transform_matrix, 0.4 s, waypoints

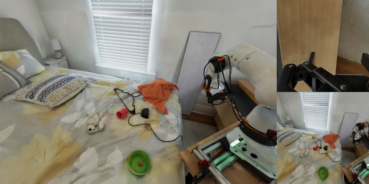R 388 -498 -58, -36 -44 -82, 51 64 -57, 89. Camera -63 657 667, 75 -36 -56, -42 -91 3
matrix: -0.780 0.512 -0.360 0.388 0.626 0.644 -0.441 -0.498 0.007 -0.569 -0.822 -0.058; gripper: 0.089

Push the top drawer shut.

matrix: -0.776 0.521 -0.355 0.370 0.631 0.644 -0.434 -0.524 0.002 -0.560 -0.828 -0.063
